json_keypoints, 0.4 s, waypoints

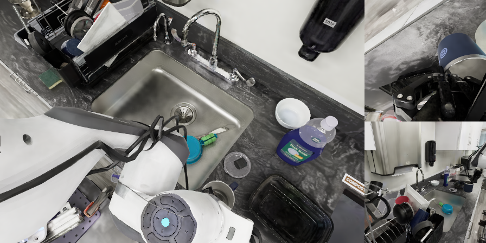R 354 -434 134, 31 -21 -93, 53 85 -2, 6. Camera 247 -390 773, 34 29 -89, 64 -77 -1
{"arm": {"points": [316.3, -408.6, 245.4, 346.9, -445.5, 134.6, 360.6, -423.3, 134.0]}}

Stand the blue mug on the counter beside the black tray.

{"arm": {"points": [316.1, -420.1, 220.8, 350.1, -450.5, 109.3, 360.1, -433.2, 109.4]}}
